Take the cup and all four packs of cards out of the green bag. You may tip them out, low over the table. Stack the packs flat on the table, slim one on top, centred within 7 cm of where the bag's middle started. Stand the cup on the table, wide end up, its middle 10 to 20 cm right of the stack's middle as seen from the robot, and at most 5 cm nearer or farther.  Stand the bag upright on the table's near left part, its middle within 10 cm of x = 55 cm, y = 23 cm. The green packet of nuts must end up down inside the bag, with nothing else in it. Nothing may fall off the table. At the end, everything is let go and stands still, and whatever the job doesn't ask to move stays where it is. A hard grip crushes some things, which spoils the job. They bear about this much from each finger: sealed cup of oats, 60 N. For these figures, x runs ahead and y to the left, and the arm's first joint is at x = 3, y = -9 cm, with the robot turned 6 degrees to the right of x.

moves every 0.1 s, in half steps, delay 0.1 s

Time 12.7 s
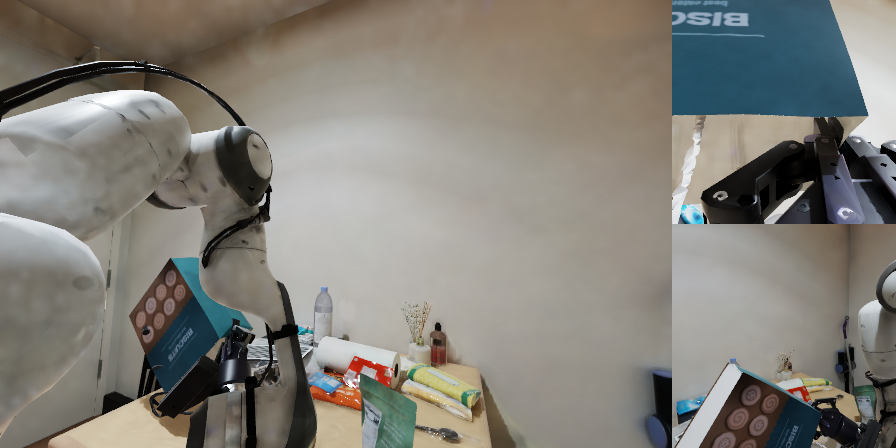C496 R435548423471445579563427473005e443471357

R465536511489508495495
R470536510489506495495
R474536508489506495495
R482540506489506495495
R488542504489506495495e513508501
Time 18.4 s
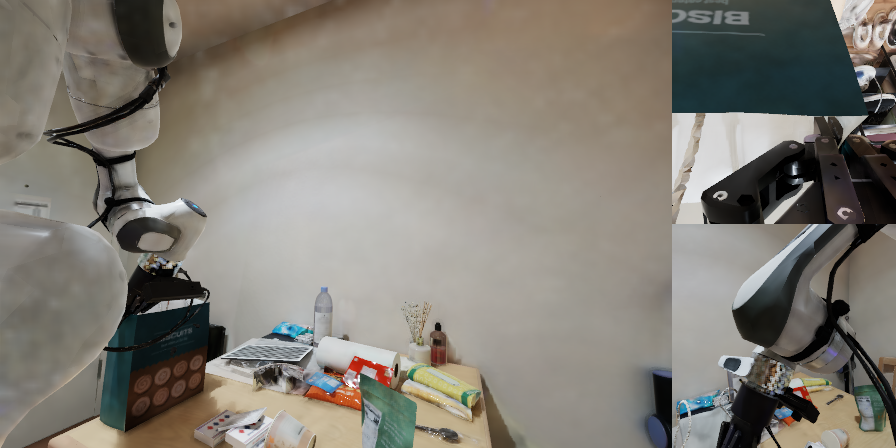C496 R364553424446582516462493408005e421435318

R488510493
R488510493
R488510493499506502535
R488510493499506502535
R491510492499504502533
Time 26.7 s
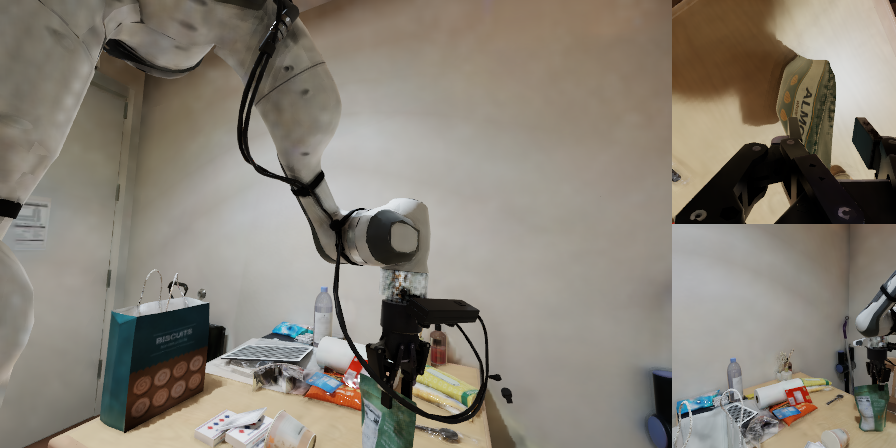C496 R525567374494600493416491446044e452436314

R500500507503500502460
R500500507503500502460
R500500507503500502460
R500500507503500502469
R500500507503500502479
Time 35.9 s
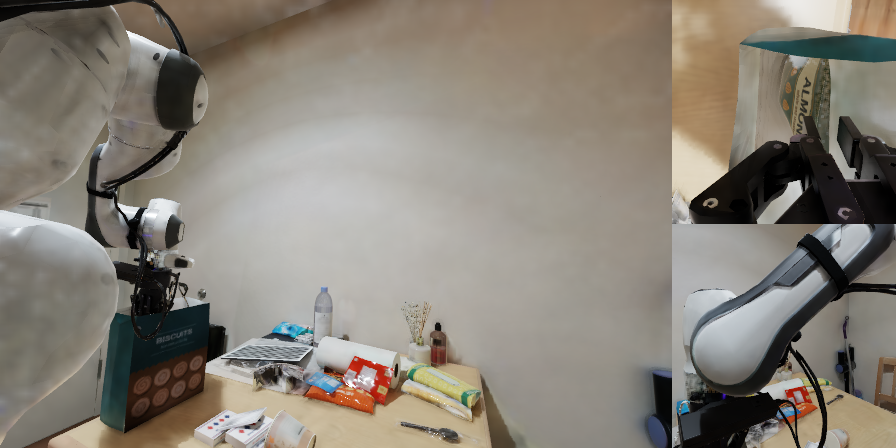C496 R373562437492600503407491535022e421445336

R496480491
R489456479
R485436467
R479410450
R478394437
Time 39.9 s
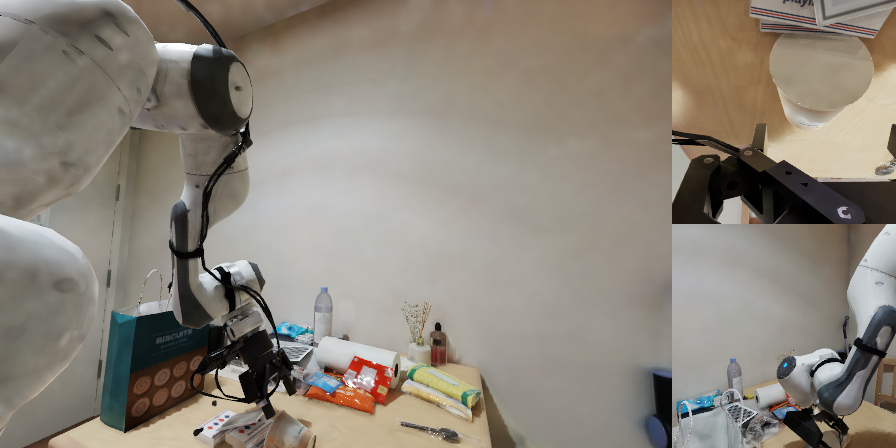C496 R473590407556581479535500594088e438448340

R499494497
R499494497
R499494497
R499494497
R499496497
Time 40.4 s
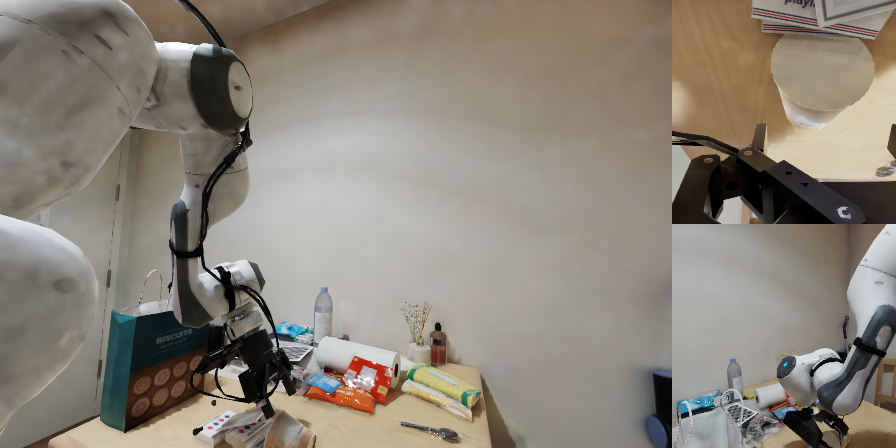C496 R473589407555581479535501594088e438448340

R500498496
R500500496
R499500494
R499500494
R509526494
R519550493
R532580494
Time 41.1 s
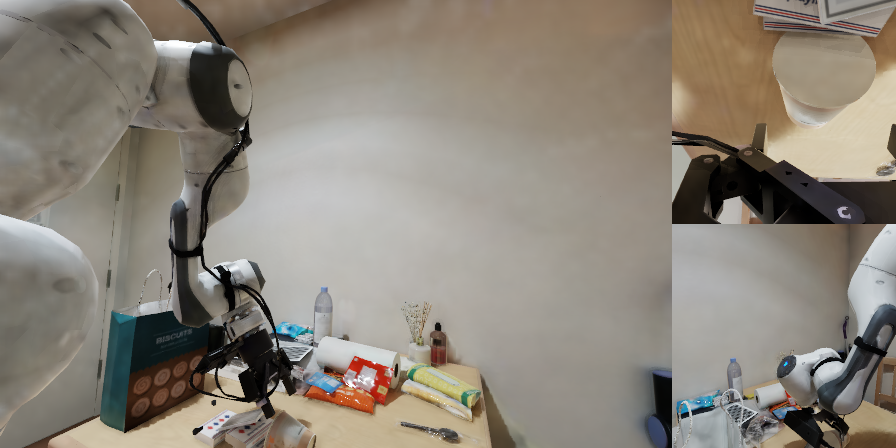C496 R473589406555581479535501594088e438448340

R539606498
R537604504
R531592510506498499500
R519562519507498500500
R509536527508498498500
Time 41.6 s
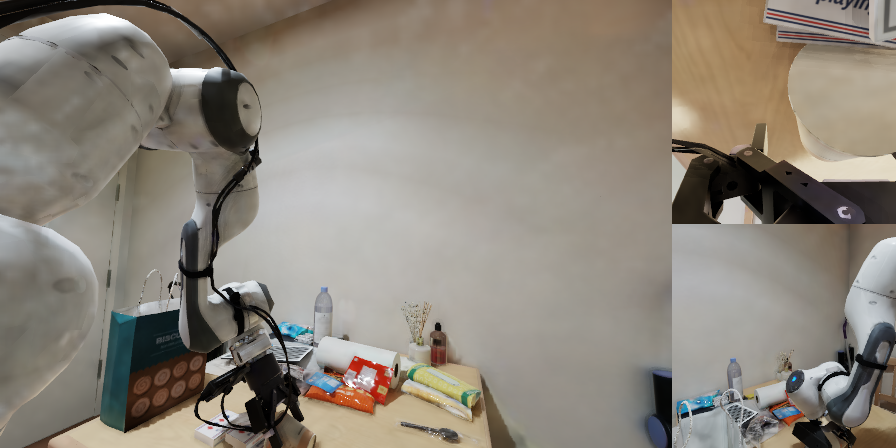C496 R479602401555580476535504594088e440453345

R505522529508498498500e497518517
R504516528508498498500
R503518525507498500460
R502518523507498500460
R501518522507500500460
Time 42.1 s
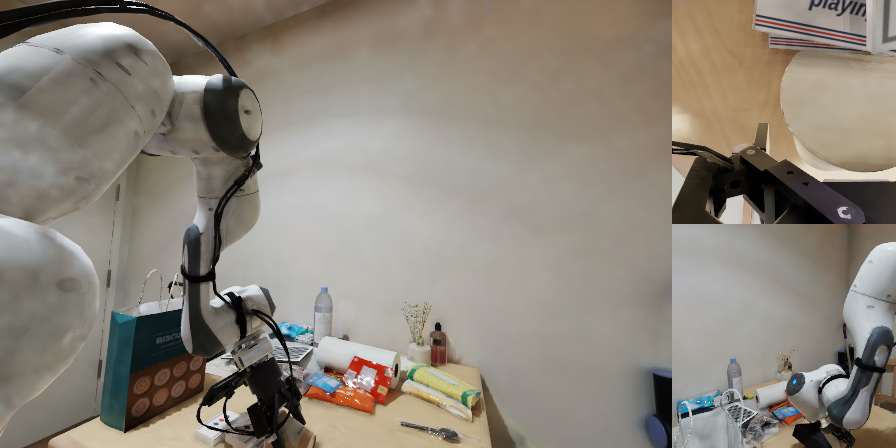C496 R480603402555580477535503594081e440455347

R503518518506500499460
R502516513503500499460
R500512507503500499460e499508509
R500512507503500499460
R500512507503500499460
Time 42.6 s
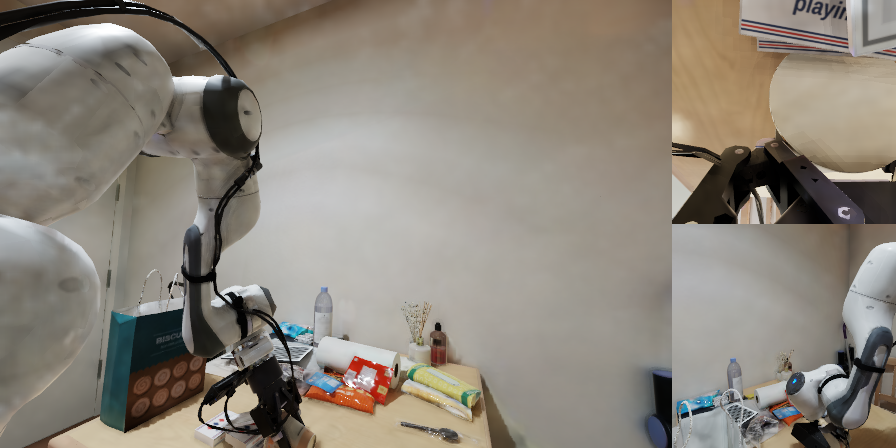C496 R480603403555581478535501594062e440455347

R500512507
R500512507
R500512507
R500512507
R500492504
R498474499502500504490
R504450498507500516490
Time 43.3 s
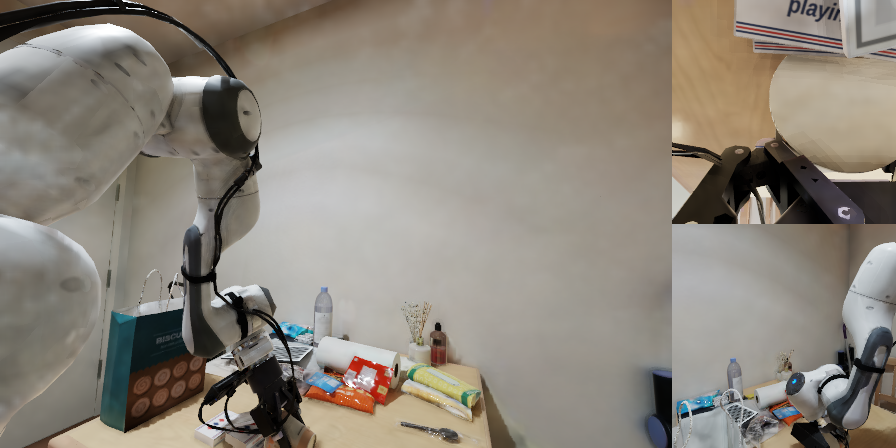C496 R480603404555581479535500594062e440455346

R511428493510500530490
R520418487516500550490
R525416475521498565490
R525428466524498571490
R521444462524496571490
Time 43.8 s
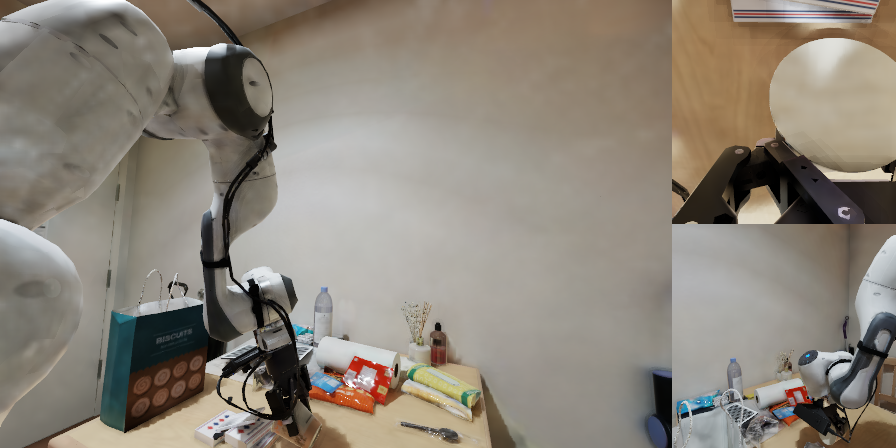C496 R483598407534593488536499593062e447449339

R513458463523496566490
R504468470522494560490
R501474475523494559490
R501478479523494559490
R504486482525494562490
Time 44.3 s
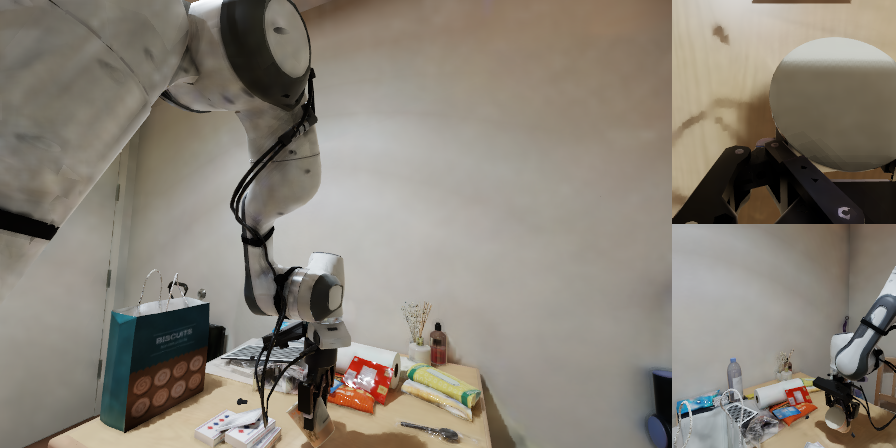C496 R490593404494600503537500593062e462446326

R505492484524492569490
R507498493527492575490e608554454
R509500505531492580490e622578458
R502506515533494577490
R494508525532494574490
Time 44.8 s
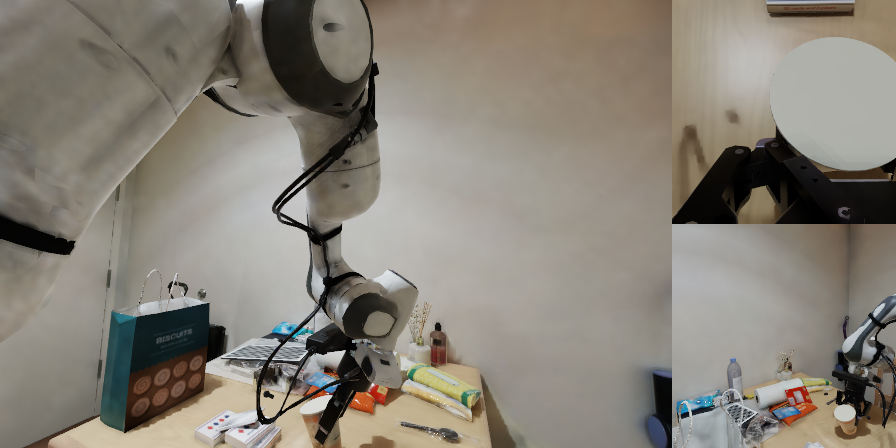C496 R495596398456588515537502593062e479453318

R481500531526496553490
R472486534520496536490
R467472534515494521490
R468456529512494515490
R473450521510494511490
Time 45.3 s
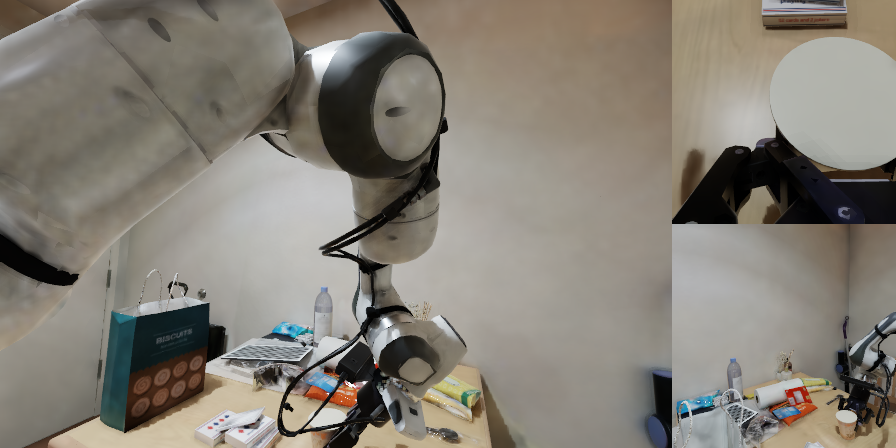C496 R496602400437574524537502593062e493466314

R478452512508494510490
R480454506506494509490
R480456506506494509490
R483462504505496508490
R489470498504498505490
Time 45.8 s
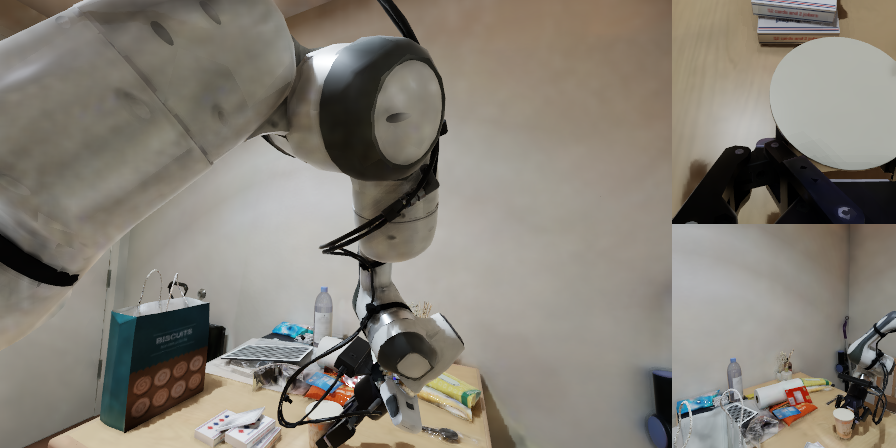C496 R494599402434571524535501594062e493466315

R494482494
R497492493
R495500492
R493504493
R493504496
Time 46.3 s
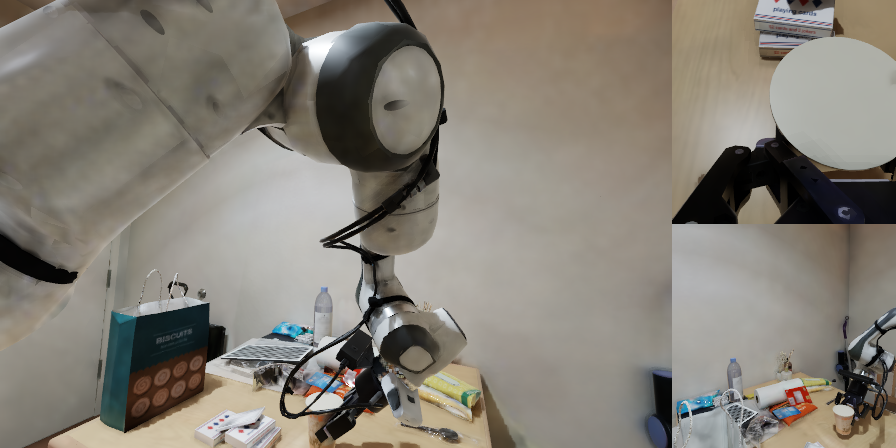C496 R493596402433569525535500594062e493465314

R497504498
hold
R503502502
R505502503
R503502502
R503502502
R503502502
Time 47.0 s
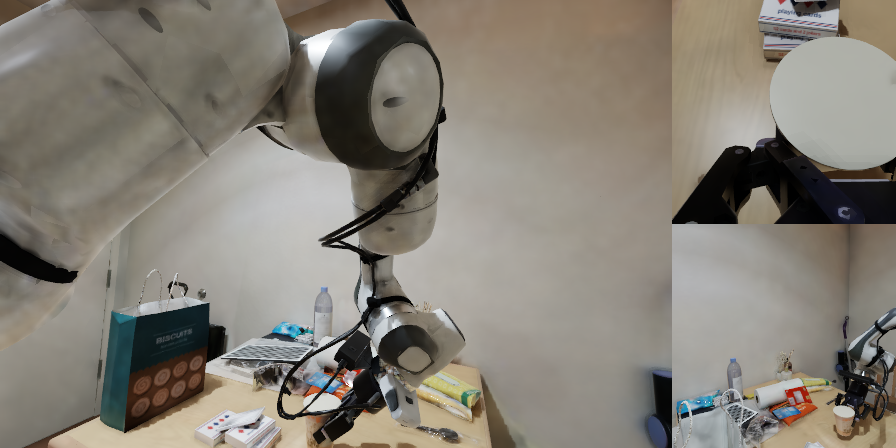C496 R492596402432569525534500594062e493465313

hold
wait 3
R500514500
R502526501
R502536501
R503544502
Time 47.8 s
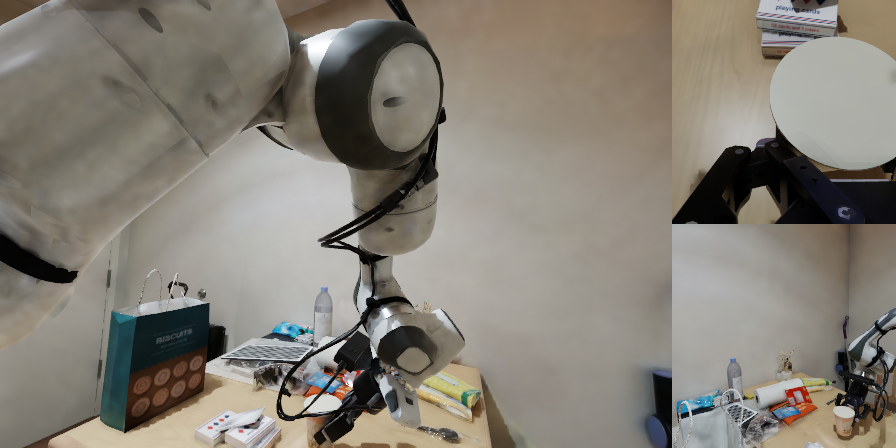C496 R493597402433570525535500594062e493465314

R503538502
R503530502
R505522503
R508518502
R510516504498498499527
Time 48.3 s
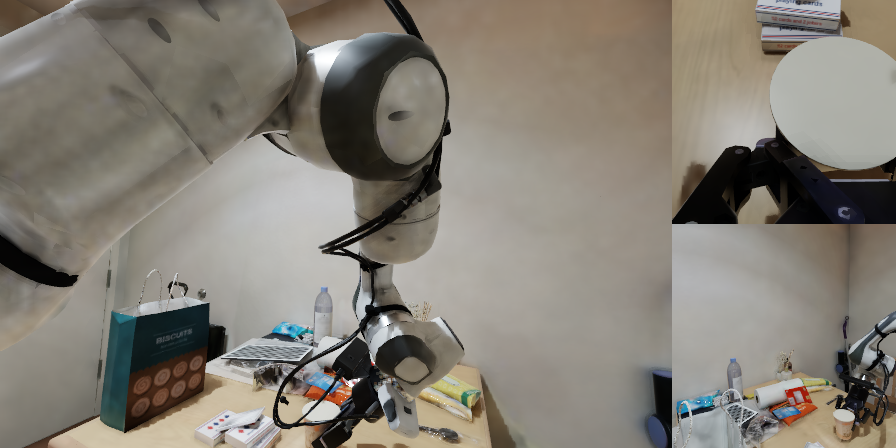C496 R492600401433570526536500593062e494467314

R508516502498498499527
R507514504498496499527
R506512506500496500520
R502510504500496500511
R502506501
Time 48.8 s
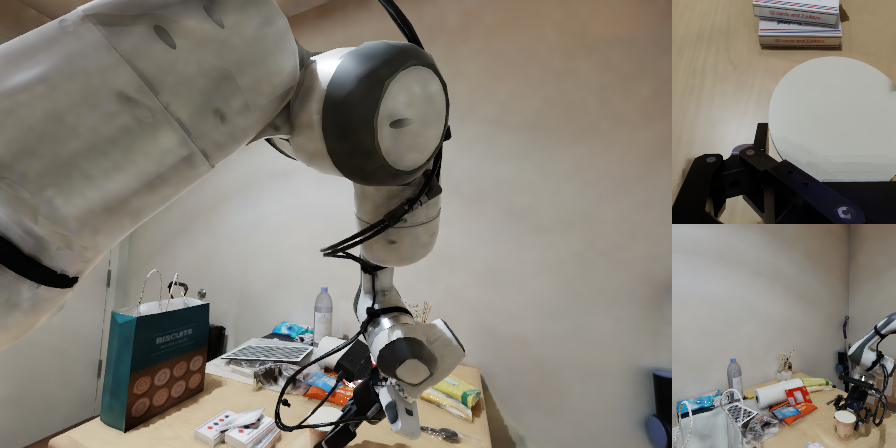C496 R493601402433570526535499594087e494468314

hold
R500498496
R499496494
R498494496
R498494496
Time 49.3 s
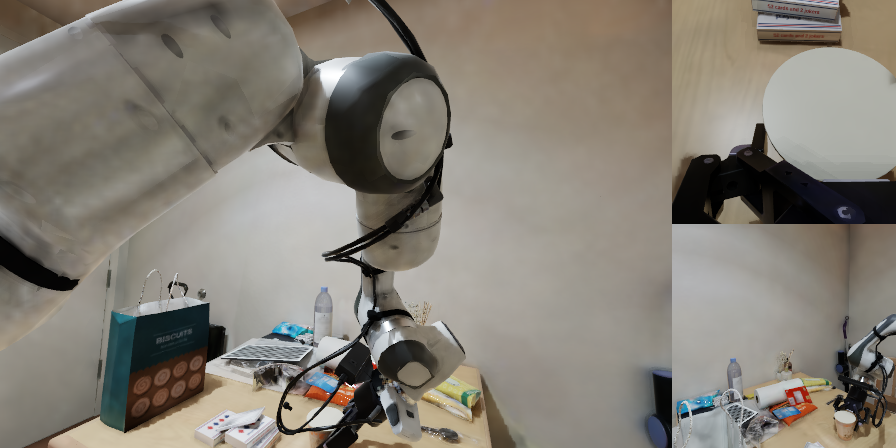C496 R493602402433570525534499594088e495469315

R498496496
R499496497
R505484491
R513472487
R530454481
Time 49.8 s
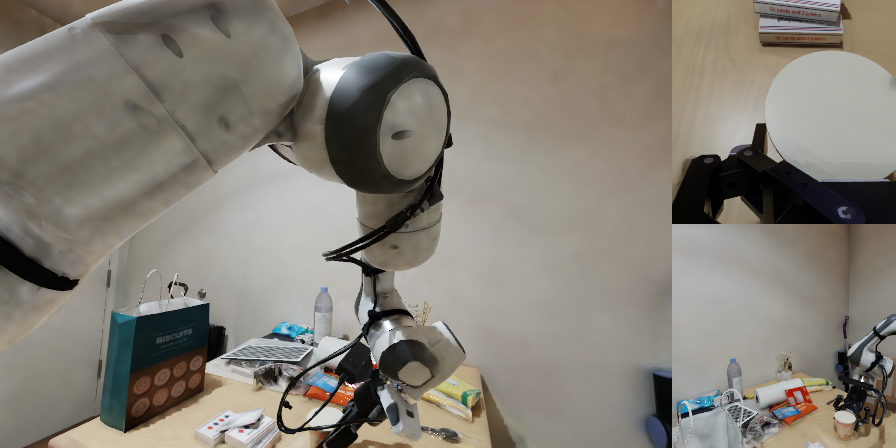C496 R493602402432570525534500594088e495469315

R545436476
R552418476498500496500
R552406476497500493500
R512412491492498483500
R474420505488496474500
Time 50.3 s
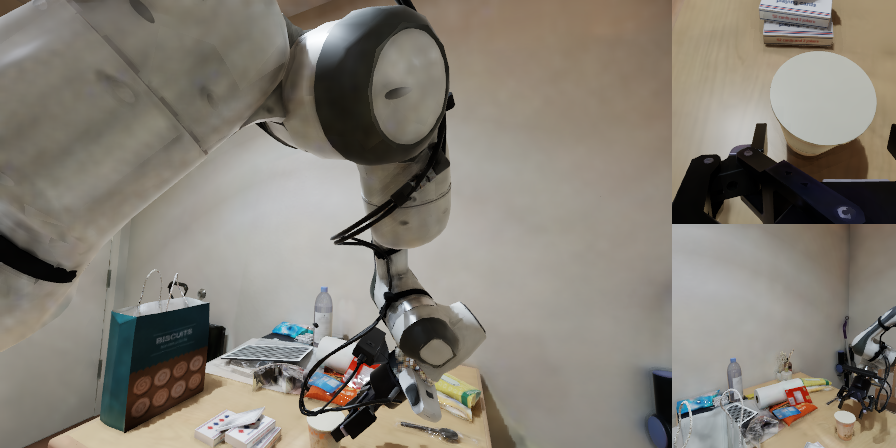C496 R502591399433570524533499594088e492463312

R412446525480492457500
R366470537475488442500e350390549
R347494542473486429500e336398561
R344508535472486424500
R365514525476488424500
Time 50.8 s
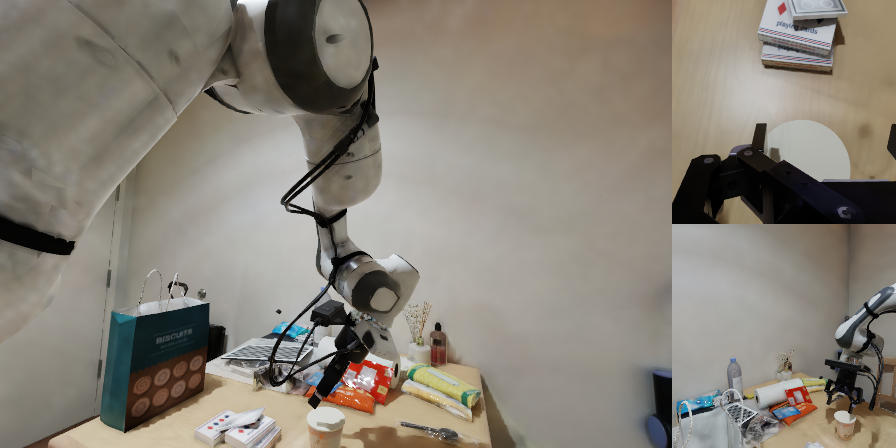C496 R485583408452587510524502597088e475450319

R385518518479490428500
R405520517484492434500
R416524521487494441500
R418526527490494444500
R416530533490492447500
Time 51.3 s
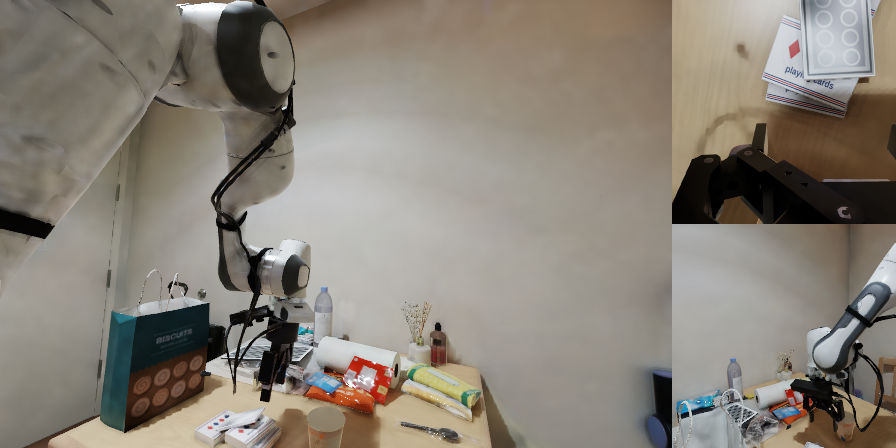C496 R462587413494599491515510598088e453445331

R419530537490492452500
R422534539488492455500
R452532532490496466500
R478530524493498477500
R498524518497502489500
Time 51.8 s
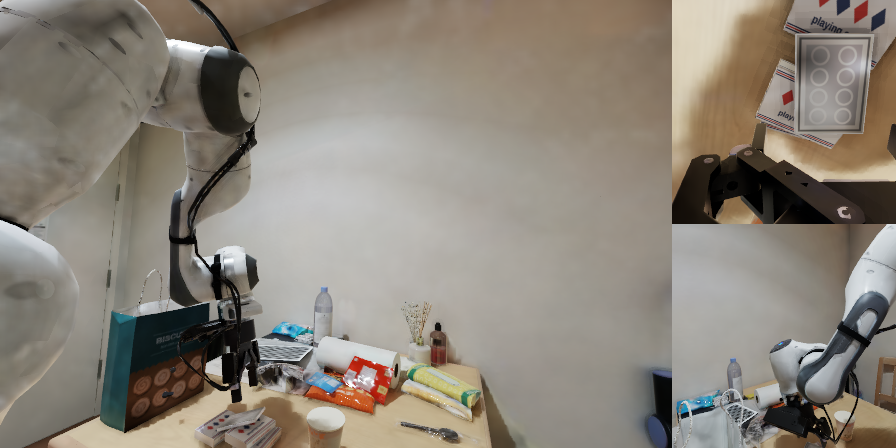C496 R448591418525596484511513598088e441448339

R507518511
R504512509
R497510505
R491510504
R489508503
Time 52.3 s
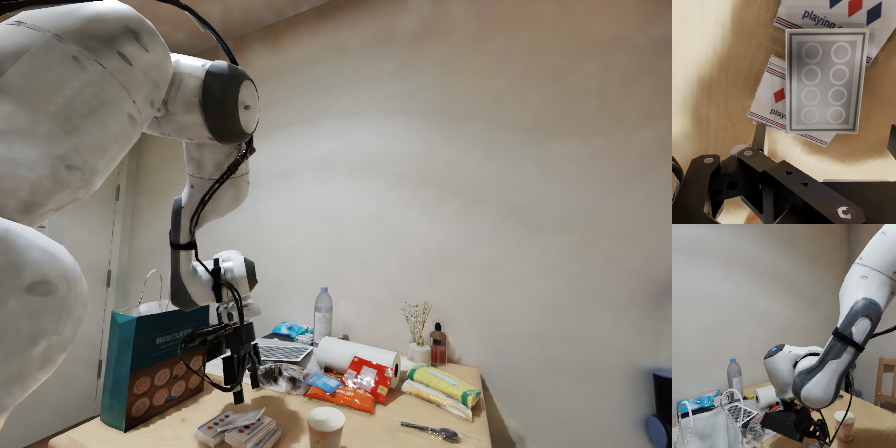C496 R449592419528594483513514598088e440450342

R489508503
R491504504
R493502503
R496500502
hold
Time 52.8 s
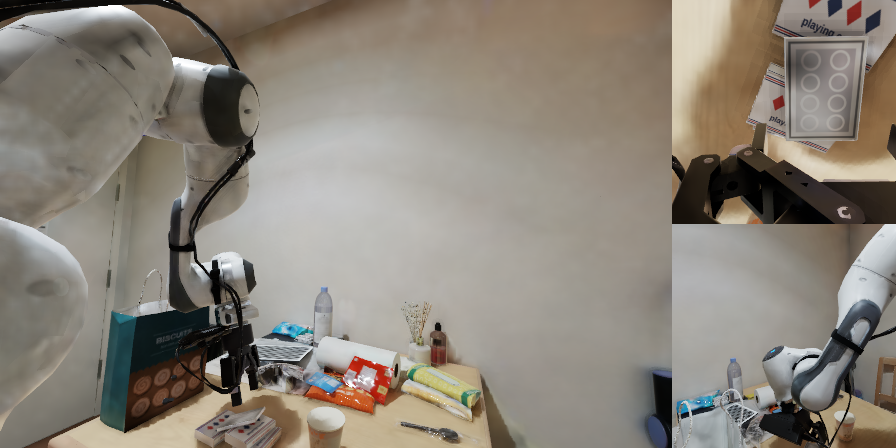C496 R448593419528594483513514598088e439451343

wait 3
R504524500501498498500
R510548499499496497500
R513566498
R516576501
R517554503
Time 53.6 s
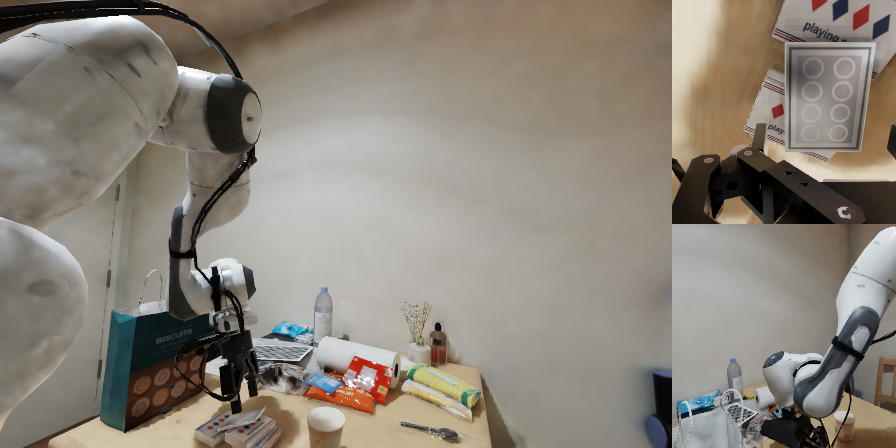C496 R449598419530594483512514598088e440453345

R513530506
R509510508
R506498509
R505496508504500498460
R505498503502500497460
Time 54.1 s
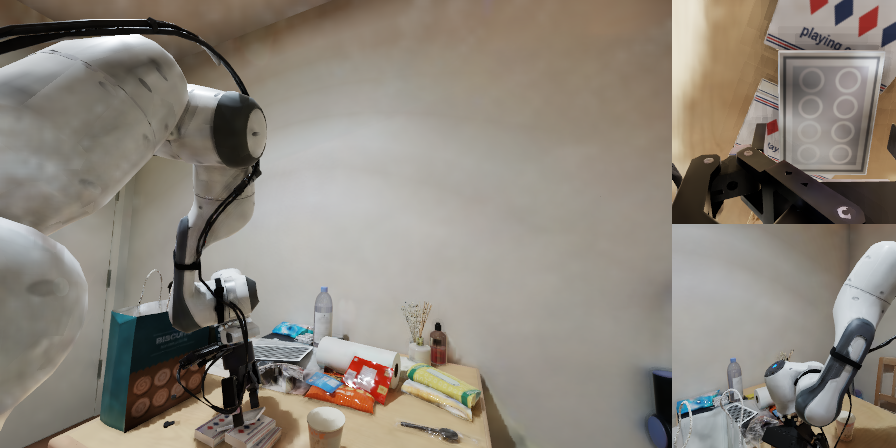C496 R450604419529594483512515598087e441457348

R504498500501500498460
R503498499501500498460
R500498500500500500460
R501498498500500500460
R501498498500500500460
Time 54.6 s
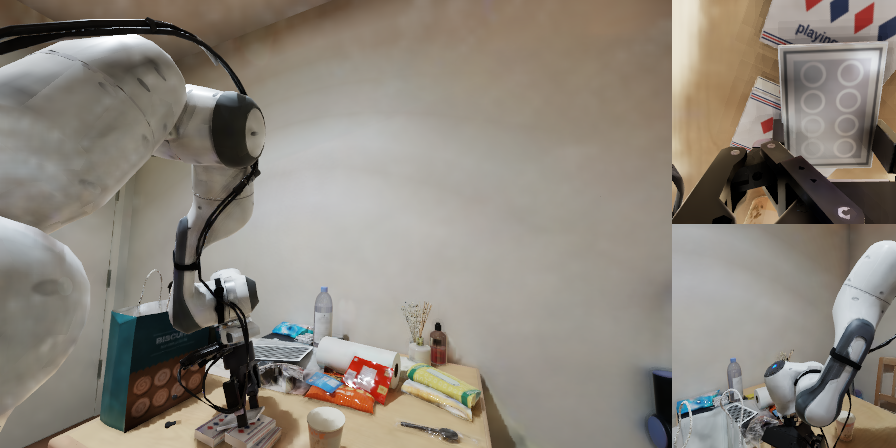C496 R450604419530594483512514598066e441456348

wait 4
R498482496499496502490
R494464494499494502490
R486450496499476509490
R480440495497462512490
R465448495496442521490
R455462496496428526490
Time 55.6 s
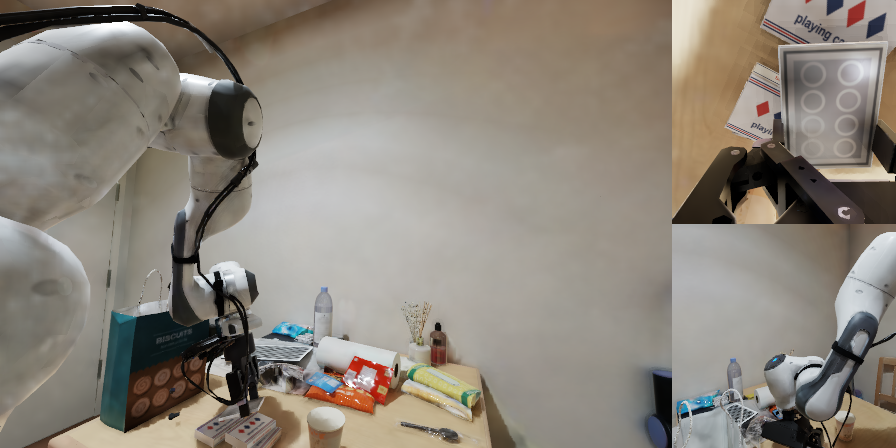C496 R450598422530595487500513599066e440454345

R452480498494420529490
R452494498494418529490
R452506501494418529490
R453512504496418530490
R455522505496418530490
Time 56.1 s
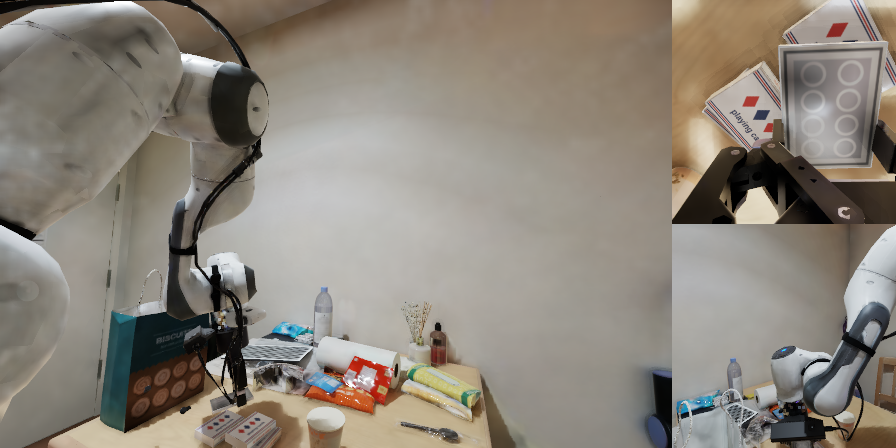C496 R442595424519598497451512586066e444451341

R457530509496420530490e545524511
R463542507495428527490e548532518
R465548507495436527490
R472538507496456521490
R478526510498474515490
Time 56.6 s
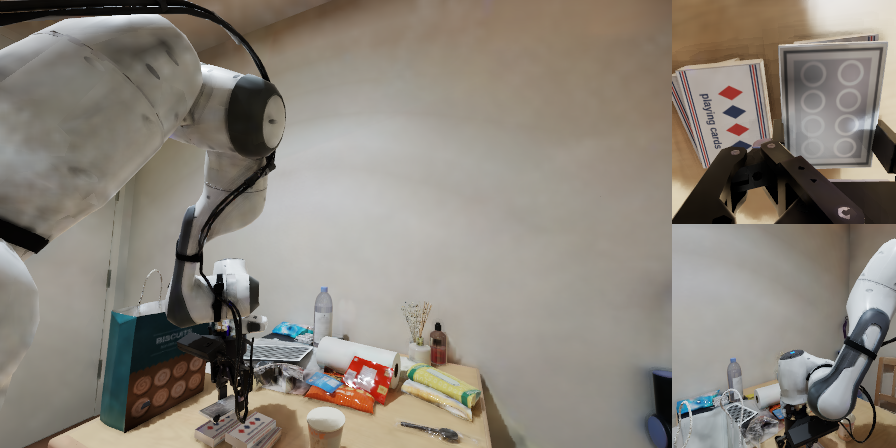C496 R437601424506600500417505555066e450453342

R484514514500486512490
R484504514500492507490
R487500513500496507490
R488500512500496507490
R489500510500498507490
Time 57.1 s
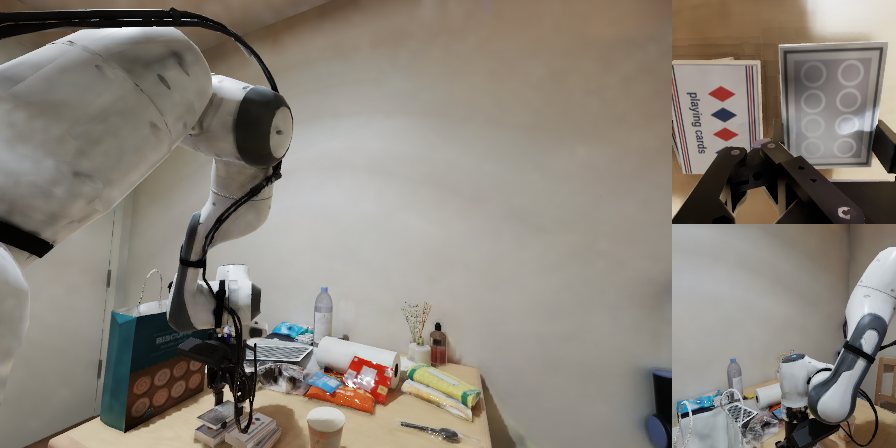C496 R435603424502600500413502549066e452455344

R492502509
R497502505
R498502503
hold
hold
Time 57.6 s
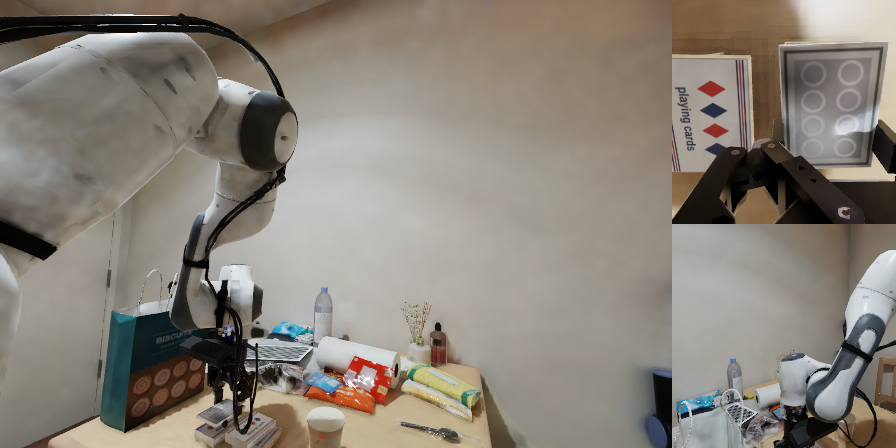C496 R434603426499600500412499548066e454457344

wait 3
R502498497
R502498497
R502498497
R502498497
R503510499
R503522502
R504532505
R505540508
R505532510
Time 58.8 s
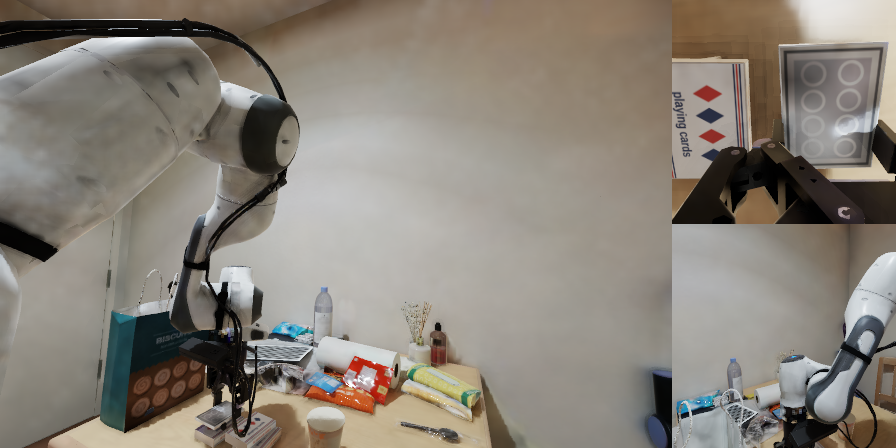C496 R434605425498600499413499548065e455458345

R503524511
R504514512
R504508512503498495490
R505508510503498495515
R506508509503498495515
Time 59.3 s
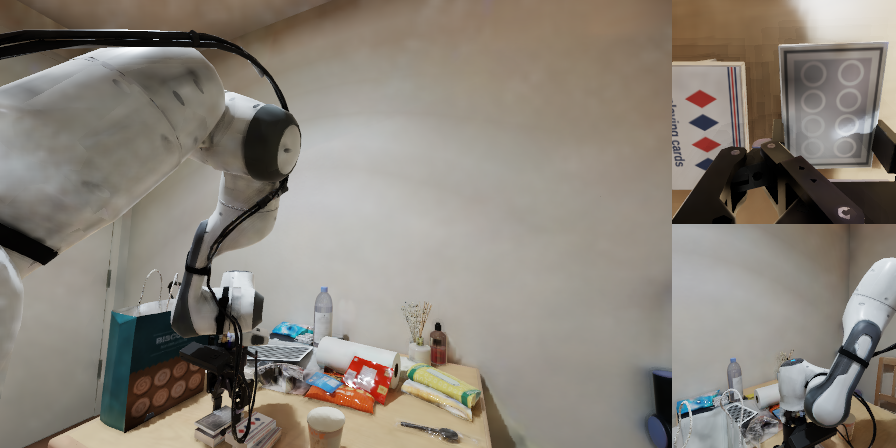C496 R434607426498600498413499549065e455460346

R503508507502498497515
R501506506502500497509
R500504504
R498502503
hold
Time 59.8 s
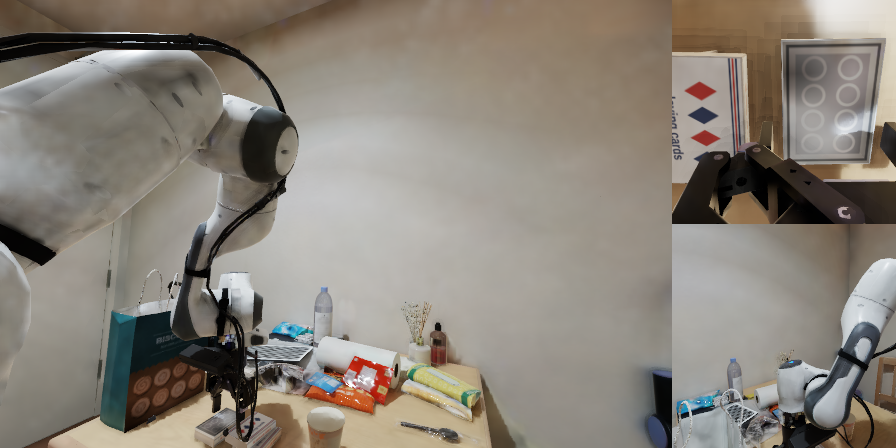C496 R435608427501600499412501548080e454460347

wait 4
R500488496
R501476494
R502454492
R505432491
R520414475
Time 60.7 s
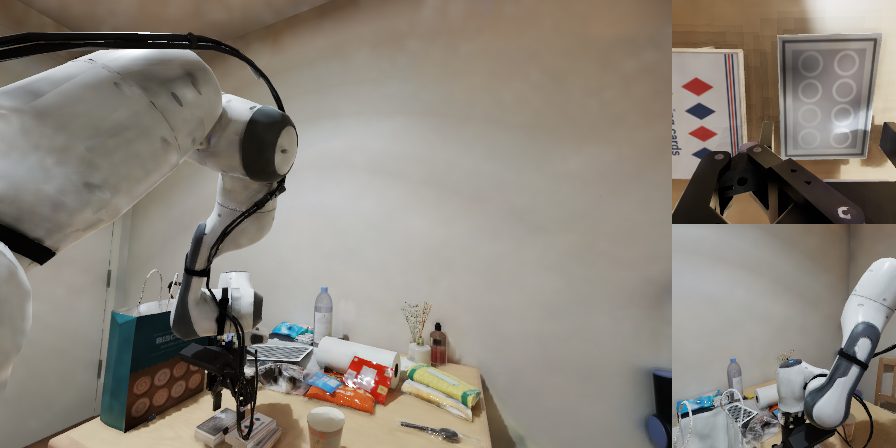C496 R435607428501600501412500548080e454459346

R536404454
R565424425494500501500
R589448402493500500500
R591486394493500500500
R582514398493500503500
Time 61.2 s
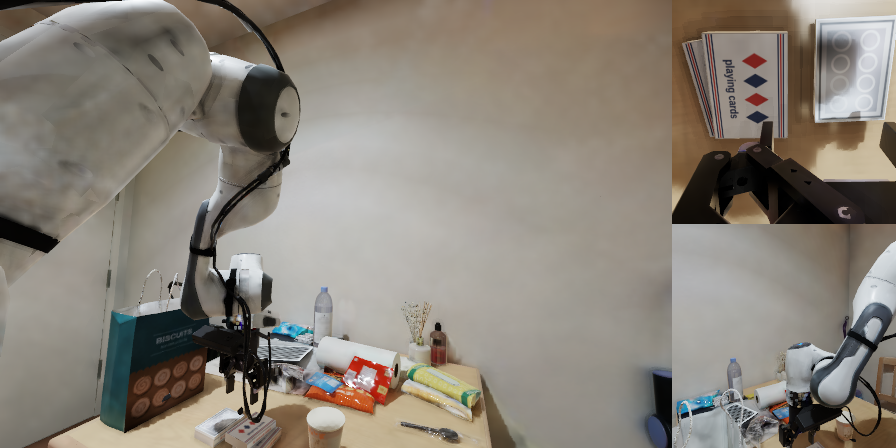C496 R445596424501600502413500550080e456452338

R545518427
R520514452e498488487
R501502472e489488491
R492496483
R490492486
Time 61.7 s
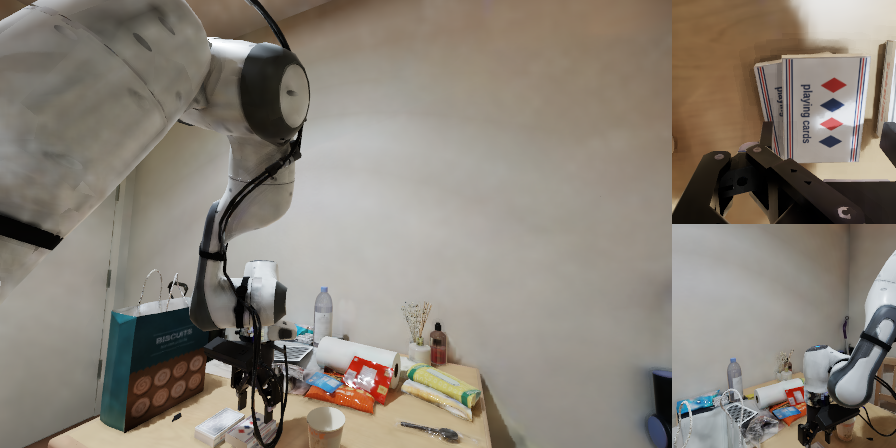C496 R454600415500600500414500551080e459450335

R492490486
R497490486
R498490485
R499490486
R500492488
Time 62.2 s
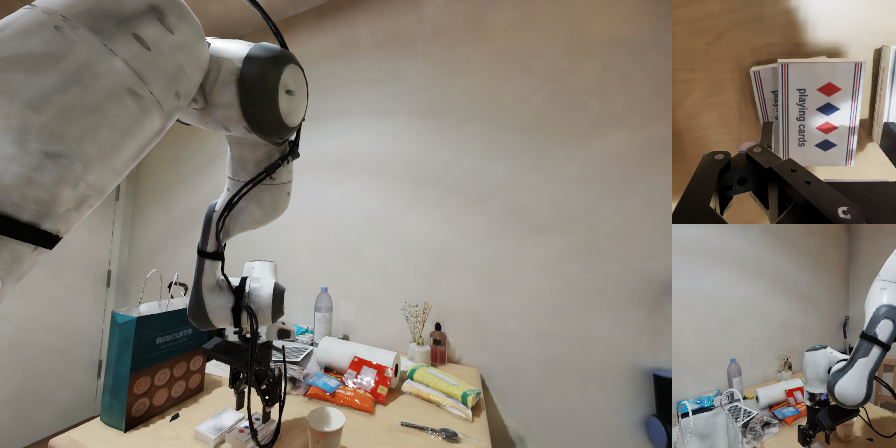C496 R453600414500600500414500550080e458450335

R500494493
R500496496
hold
hold
hold
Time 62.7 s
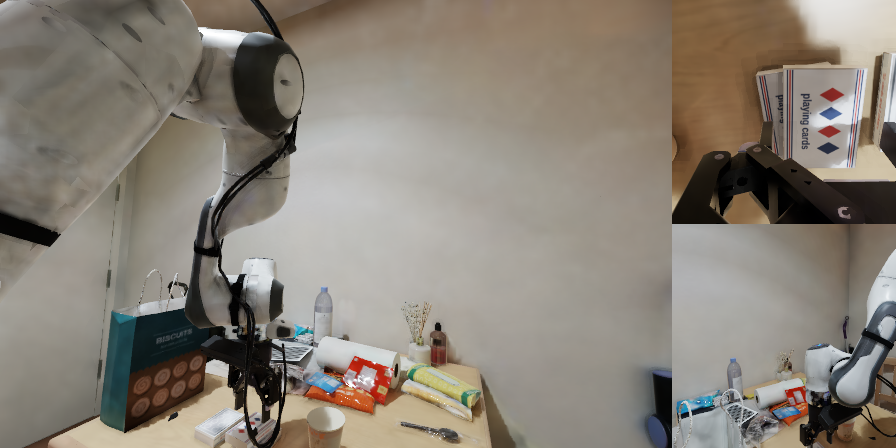C496 R453598413500600500413500550080e457448334

hold
R499502502
R498502503
R498502503
R499502502
hold
R500524504
R501544506
R501560506
R502568508
R503550511
R502530515
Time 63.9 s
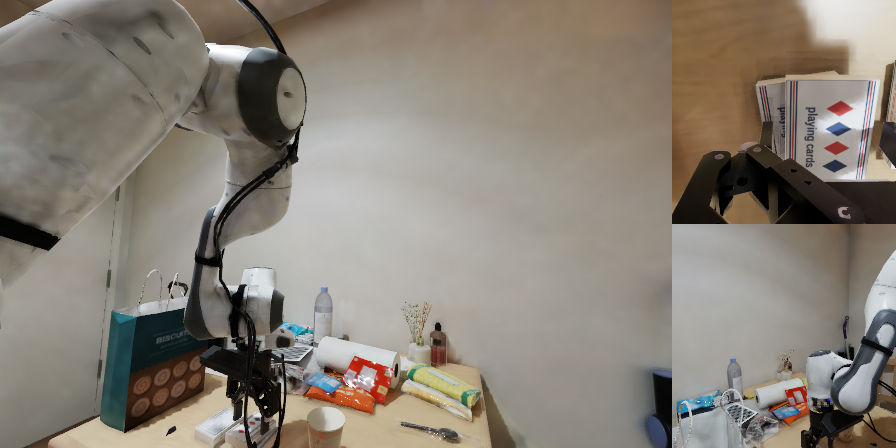C496 R453604412499600499413500549080e458451336

R504514517
R505506515
R504506512502502497460
R504506509500502496460
R502508508499502497460
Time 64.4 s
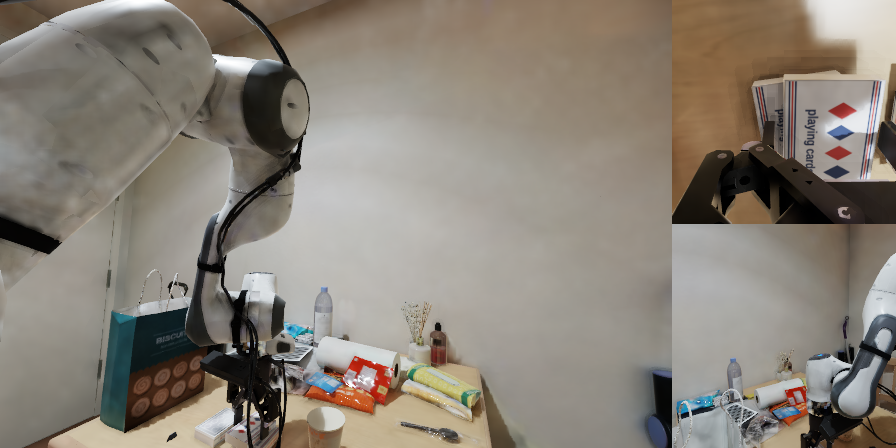C496 R453606413499600500413499549072e459453338

R501506506500502500460
R502506504500500500460
R502506501500500500460
R502506501498500499460
R501506498
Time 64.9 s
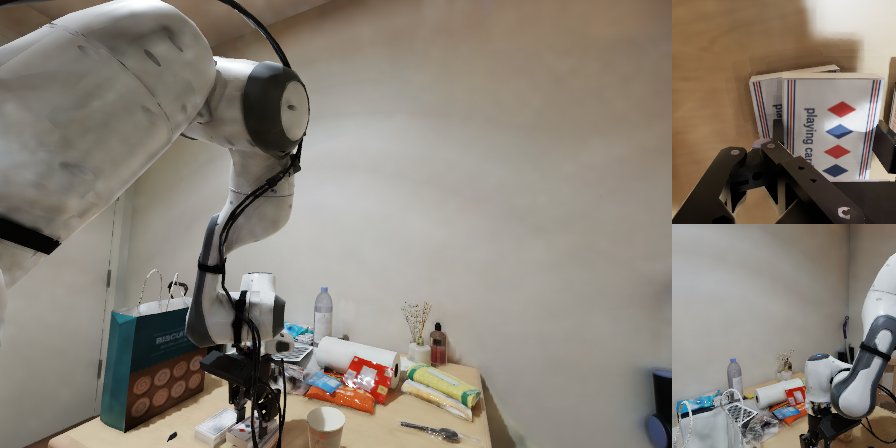C496 R453606414500600500413500549066e459453339

R501506498
R501506498
R501506498
R506492494499496502490
R512476491499492502490
R525474487497484501490
R534472483497476501490
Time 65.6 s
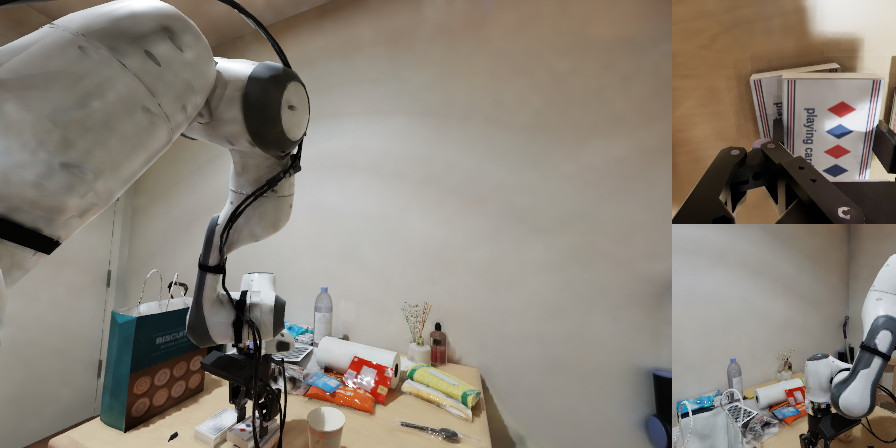C496 R453606414500600501413500548066e459453338

R528478485497478501490
R518484485497482501490
R507486488497488501490
R499486490497490501490
R496486491497492501490
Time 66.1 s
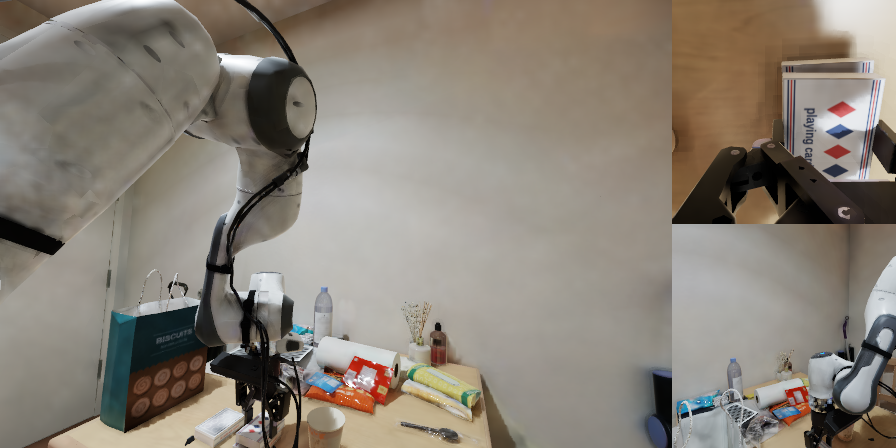C496 R458606413500600500409500541066e461453337

R496484491497494501490
R498484492497494501490
R498484492
R500484493
R502486492
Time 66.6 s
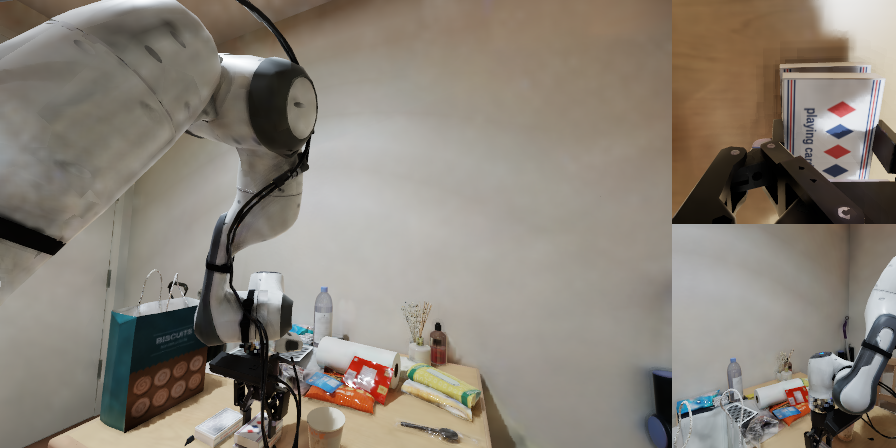C496 R457606412500600500408500539066e462453337

R503488495
R501490494
R499494494
R497496493
R495498492
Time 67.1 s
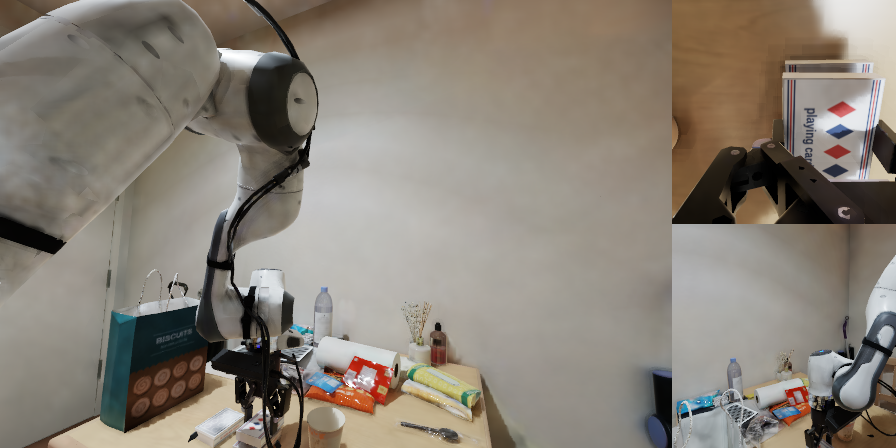C496 R458604412500600499407500538066e462452336

R496500495
R497500498
hold
hold
hold
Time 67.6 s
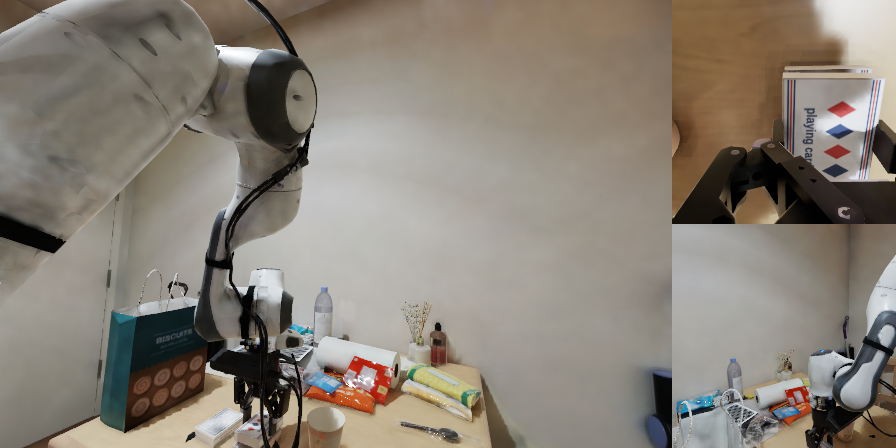C496 R458604411500600499408500538066e461452335

hold
R499510502
R499520502
R499524502
R500526504
R500524507
R502520508
R503518511504500500519
